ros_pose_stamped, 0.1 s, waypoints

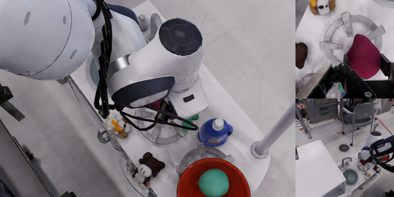R 649 -13 69, 1 1 -100, 82 57 1, 55. Camera 418 -250 983, 20 29 -94, 82 -58 0
pose: {position: {x: 0.6491, y: -0.0128, z: 0.0692}, orientation: {x: 0.465, y: 0.885, z: 0.007, w: 0.001}}
gripper: {position: 0.0550}

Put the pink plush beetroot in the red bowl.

pose: {position: {x: 0.6386, y: -0.0140, z: 0.0685}, orientation: {x: 0.469, y: 0.883, z: 0.002, w: -0.001}}
gripper: {position: 0.0152}
